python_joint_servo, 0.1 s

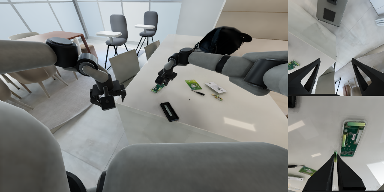R joints -63 27 -58 -75 -28 -13 -80, 589 -97 44, 7 -5 -100, 65 76 1, 7. L joints -78 80 -74 -122 -16 -38 -71, 357 203 127, -1 -1 -100, -31 95 -1, 89. Torso joints 640. Base. Camera 63 61 459, 71 -1 -71, -2 -100 0
right.servo_j([-1.103, 0.472, -1.013, -1.301, -0.488, -0.232, -1.401])
right.gripper.move(0.007)
left.servo_j([-1.361, 1.400, -1.295, -2.134, -0.276, -0.662, -1.243])
left.gripper.move(0.089)
torso.move(0.640)
base.move(0.000, 0.000, 0.000)

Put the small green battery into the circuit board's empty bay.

right.servo_j([-1.104, 0.404, -1.019, -1.301, -0.488, -0.190, -1.415])
right.gripper.move(0.000)
base.move(0.000, 0.000, 0.001)
